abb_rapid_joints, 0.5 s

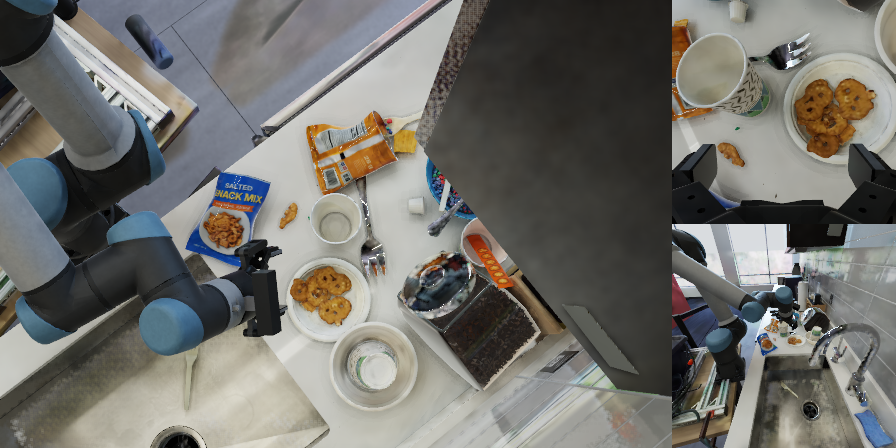R joints -200 -106 140 -121 -58 -62, 372 148 342, 15 51 -85, 68 -67 -28, 85. Camera 516 120 1660, -10 12 -99, 77 64 0
MoveAbsJ [-199.9,-106.5,139.7,-121.2,-57.7,-61.7], vmax, fine, tool0;
g_MoveTo 84.9;

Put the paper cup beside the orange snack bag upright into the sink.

MoveAbsJ [-198.4,-103.5,147.4,-131.3,-48.3,-85.8], vmax, fine, tool0;
